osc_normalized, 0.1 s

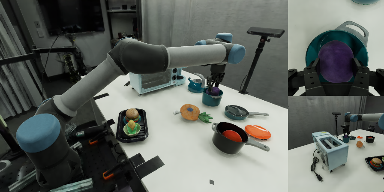R 868 -38 107, 0 0 -100, 100 0 0, 49. Camera 121 -479 512, 44 75 -50, 85 -53 -5

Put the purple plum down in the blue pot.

[0.002, -0.001, -0.031, 0.000, 0.000, 0.000, 0.33]
